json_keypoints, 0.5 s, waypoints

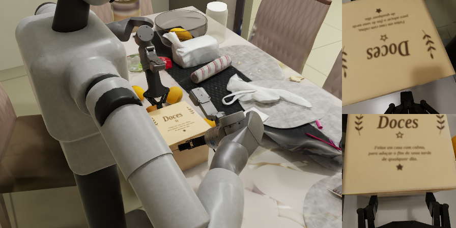R 266 -99 135, 0 69 -72, 100 -1 -1, 72. L 260 97 132, -12 -66 -74, -98 18 0, 0. Camera -147 -702 830, 38 68 -63, 87 -49 0
{"right": {"points": [266.2, -181.9, 222.1, 220.1, -98.9, 135.5, 312.5, -99.6, 134.9]}, "left": {"points": [274.3, 176.9, 220.8, 249.8, 99.2, 132.1, 269.5, 95.7, 132.0]}}

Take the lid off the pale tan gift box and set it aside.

{"right": {"points": [263.7, -175.1, 232.2, 216.3, -91.0, 147.3, 308.7, -90.0, 146.9]}, "left": {"points": [270.3, 169.9, 229.1, 244.6, 90.5, 142.3, 264.2, 86.6, 142.4]}}
